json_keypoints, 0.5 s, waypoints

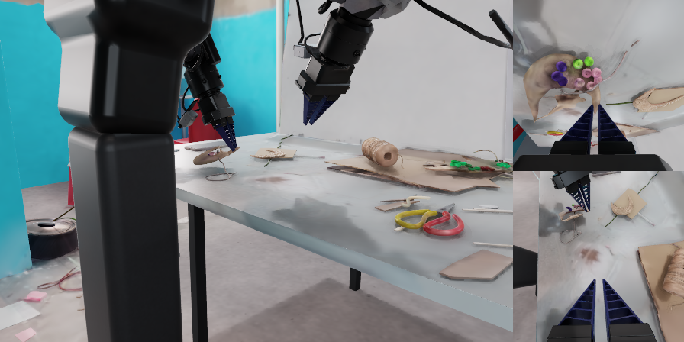R 325 -118 148, 8 58 -81, 99 -13 0, 15. L 319 145 54, 19 -31 -93, 87 49 1, 12. Camera -375 -754 248, 64 74 -22, 76 -65 0
{"right": {"points": [316.2, -187.5, 245.2, 308.0, -115.7, 147.9, 342.4, -120.2, 147.9]}, "left": {"points": [296.0, 182.8, 165.6, 332.9, 153.0, 54.2, 305.3, 137.5, 53.8]}}

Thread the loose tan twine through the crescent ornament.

{"right": {"points": [316.0, -187.6, 244.9, 308.0, -115.7, 147.7, 342.2, -120.2, 147.7]}, "left": {"points": [293.7, 167.5, 161.6, 327.9, 148.4, 47.8, 310.4, 139.1, 45.8]}}
